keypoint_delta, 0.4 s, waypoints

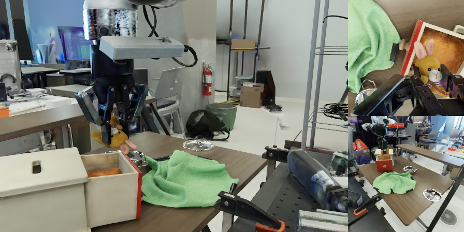R -108 167 532, -2 100 3, -72 1 -69, 29. Camera 315, 0 24 97, 100 0 0

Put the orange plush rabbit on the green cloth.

R505497495483501473524500513
